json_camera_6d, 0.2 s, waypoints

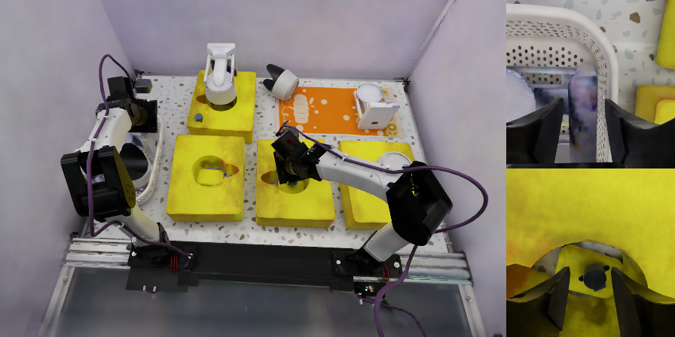R 121 22 928, -7 -3 100, 97 -22 6, 47. L -350 -135 955, -4 -13 99, 100 1 4, 45. Camera 893, -1 -47 -88
{"right": {"position": [0.121, 0.022, 0.928], "rotation": [-0.216, -0.975, -0.042, 0.974, -0.219, 0.060], "gripper": 0.047}, "left": {"position": [-0.350, -0.135, 0.955], "rotation": [0.015, -0.991, -0.131, 0.999, 0.010, 0.044], "gripper": 0.045}}

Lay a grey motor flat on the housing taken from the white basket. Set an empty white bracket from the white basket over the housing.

{"right": {"position": [0.125, 0.029, 0.936], "rotation": [-0.218, -0.975, -0.032, 0.974, -0.219, 0.051], "gripper": 0.047}, "left": {"position": [-0.350, -0.135, 0.955], "rotation": [0.017, -0.991, -0.130, 0.999, 0.011, 0.046], "gripper": 0.046}}
